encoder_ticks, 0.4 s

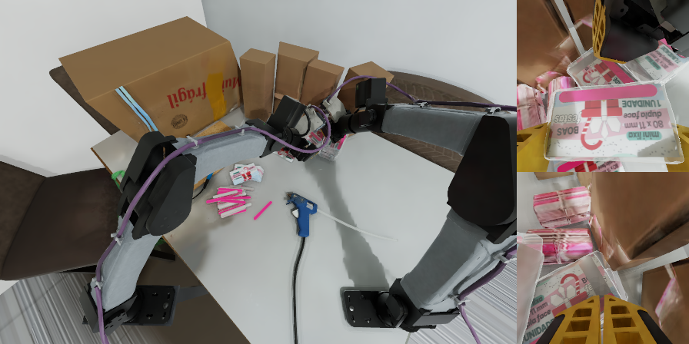R joints 3 119 84 -16 -18 -34, 523 -231 76, 58 34 -74, 64 -75 15, 0. L joints -43 140 114 -12 6 16, 466 -150 83, 49 -61 -62, -84 -53 -14, 86. Camera 61 -2 547, 51 1 -86, 1 -100 0
2085,3400,3003,1861,1843,1658,0,1559,3641,3341,1909,2122,2225,86

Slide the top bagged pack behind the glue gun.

2085,3400,3003,1861,1843,1658,0,1544,3479,3148,1961,2114,2217,79
